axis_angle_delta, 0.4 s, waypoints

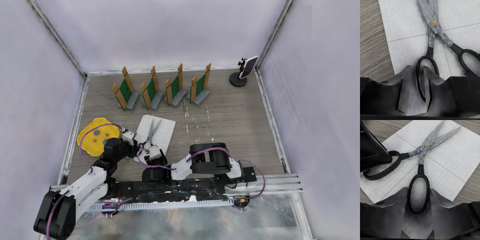R 157 87 24, 91 28 -31, 30 -95 4, 38. L 214 179 23, 65 -51 -56, -58 -81 6, 21. Camera -154 -35 977, 46 -3 -89, -11 -99 -2

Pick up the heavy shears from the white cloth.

right position: 0.1 0.7 1.7; rotation: 0.53 0.10 0.84 3.2; gripper: 0.0
left position: 0.0 0.0 0.0; gripper: 2.0
